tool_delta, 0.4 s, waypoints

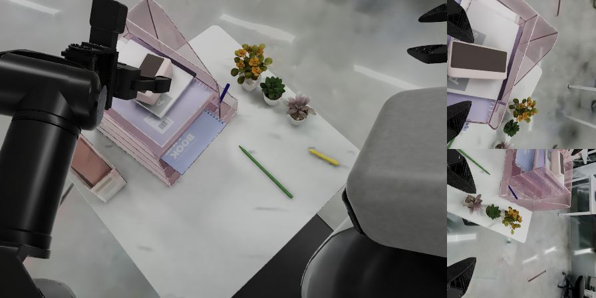R 411 608 524, -73 57 37, 45 0 89, 92. L -166 636 440, 22 77 60, 94 -2 -33, 85. Camera 970, 0 92 38, 100 0 0

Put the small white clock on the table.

L509470494500500504508
